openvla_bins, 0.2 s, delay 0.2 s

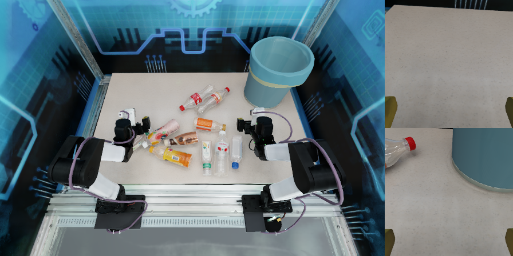R 289 -41 909, 5 -55 84, 100 -4 -8, 93. L -279 -43 914, -4 -59 80, 100 -7 0, 93. Camera 852, -1 -50 -86

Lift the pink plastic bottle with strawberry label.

128 128 128 128 128 128 255 130 131 123 111 127 134 213
